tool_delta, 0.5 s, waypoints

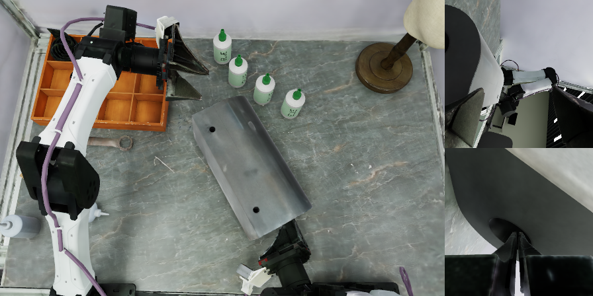R 147 781 59, -25 42 87, -49 -83 26, 0. L -53 646 346, 98 22 -4, 22 -97 14, 84. Camera 866, 0 96 29, 100 0 0

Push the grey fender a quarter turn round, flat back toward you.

R472522496496484501500 L500500500500500500501
